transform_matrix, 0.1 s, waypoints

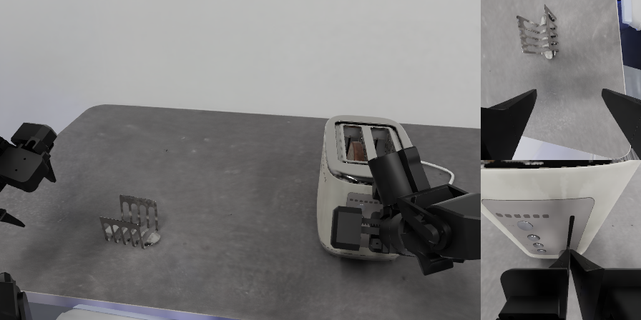R 250 -223 90, 76 1 -65, 0 -100 -2, 0. L 207 351 131, 37 -19 -91, -89 21 -41, 85. Camera -320 -71 547, 85 13 -50, 15 -99 0
right matrix: 0.649 -0.003 0.761 0.250 -0.017 -1.000 0.010 -0.223 0.761 -0.020 -0.649 0.090; gripper: 0.000
left matrix: -0.266 -0.889 0.372 0.207 -0.959 0.207 -0.193 0.351 0.094 -0.409 -0.908 0.131; gripper: 0.085

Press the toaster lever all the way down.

right matrix: 0.671 0.002 0.742 0.250 -0.015 -1.000 0.016 -0.223 0.742 -0.022 -0.670 0.115
left matrix: -0.260 -0.890 0.373 0.208 -0.962 0.203 -0.185 0.351 0.089 -0.407 -0.909 0.131; gripper: 0.086
